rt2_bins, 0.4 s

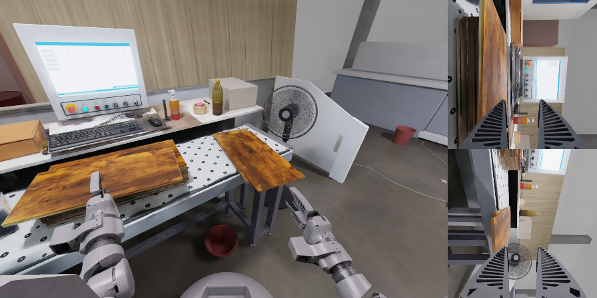R 239 -231 122, 98 19 4, -4 1 100, 59. L 216 410 215, 86 51 -1, 1 0 100, 64. Base. Camera -223 23 615, 85 -1 -53, -1 -100 0

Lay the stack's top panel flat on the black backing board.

0 128 128 128 128 128 128 127 128 128 128 128 128 128 116 127 117 128
